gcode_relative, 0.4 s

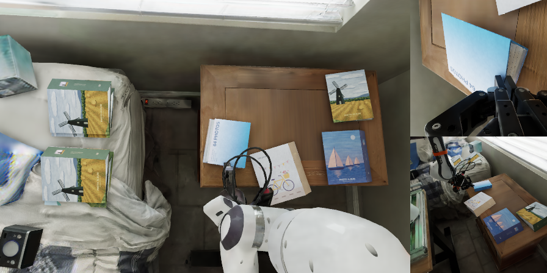R 462 178 6, 75 -6 -66, -67 -5 -75, 7. Camera 427 323 876, 15 -9 -98, -5 -100 8

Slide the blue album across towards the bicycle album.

G91 G1 X-71.0 Y4.7 Z-10.0 A-0.2 B0.2 C0.2 S0.0
